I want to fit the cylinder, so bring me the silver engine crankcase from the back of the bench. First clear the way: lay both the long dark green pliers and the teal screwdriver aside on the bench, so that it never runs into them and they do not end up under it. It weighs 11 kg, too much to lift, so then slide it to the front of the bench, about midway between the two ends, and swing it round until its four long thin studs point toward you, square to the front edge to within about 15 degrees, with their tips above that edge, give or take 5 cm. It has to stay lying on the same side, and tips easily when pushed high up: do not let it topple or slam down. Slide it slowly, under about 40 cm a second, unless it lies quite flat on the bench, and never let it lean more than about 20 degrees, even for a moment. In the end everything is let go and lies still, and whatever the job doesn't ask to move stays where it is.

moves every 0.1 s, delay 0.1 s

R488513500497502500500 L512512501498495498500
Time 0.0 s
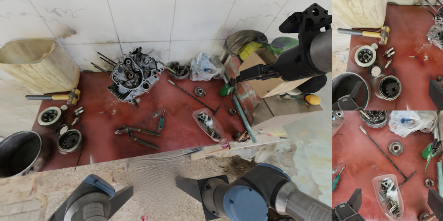C562 R574574318493589544598499518087 L392570289490588546598501519087

R476525500495504500500 L525524503496489496500
R460543499491507500491 L542540505494483494500
R454550499490509500491 L548546506493479494500
R448557498488510500486 L553552506492477493500
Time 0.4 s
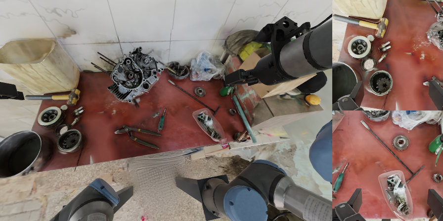C562 R564584317495592538599501512083 L402580290488591540594497533087

R448556499488509500495 L553551506492477492500
R448556499488509500490 L554552506492477492500
R448556499488509500495 L555552507492477492500
R448556498488510500490 L554552507492477493500
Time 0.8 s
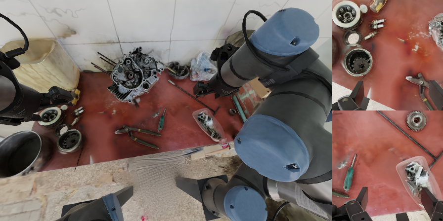C562 R548601317498597526600502501073 L418596292487595529582494556087

R448556498488510501494 L554552506492477492500
R448556498489510501490 L554552506492477493500
R448556499489509500494 L555552506492477492500
R451556499490508500492 L555552506492477493500
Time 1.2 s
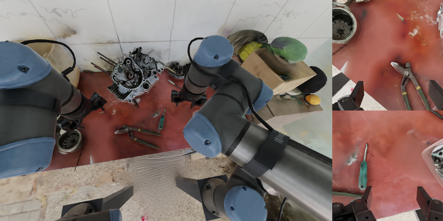C562 R527624316500600510599502487060 L441617295491599514559494581087

R455555499491507500500 L555552506492477492500
R463554500495504500500 L550553505493480493500
R469555500497502500500 L545554505494483494500
R477548500 L534555502496489496500
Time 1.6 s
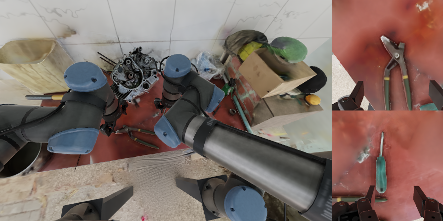C562 R511644316500600500598500480055 L459636297498600503534498594087

R481540499 L527555501497494498500
R490522499 L518548499
R496510499 L514541500
L507523500
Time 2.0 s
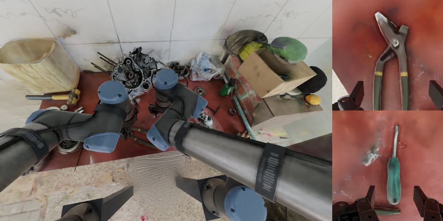C562 R505656316500600500598500479055 L468653298500600500527500596087

L503510500
hold
hold
R500512498 L501512498
R500524496 L501525496
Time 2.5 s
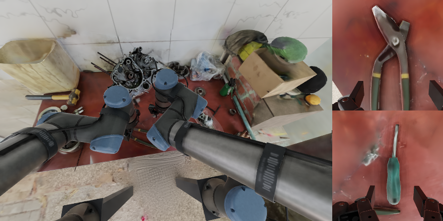C562 R506657316500600500598500479055 L470659298500600500527500596087

R500535495 L502535495
R500535495 L502534495
R501529497 L502528497
R500523498 L500523498
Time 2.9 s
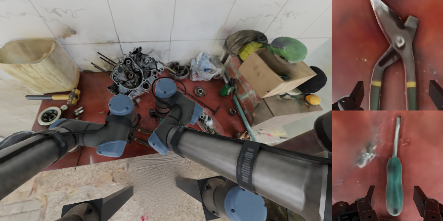C562 R506666315500600500598500479055 L470668297500600500527500596087

R500515500 L500515500
R500511500 L500511499
R500505500 L500505500
R501502500 L500502499
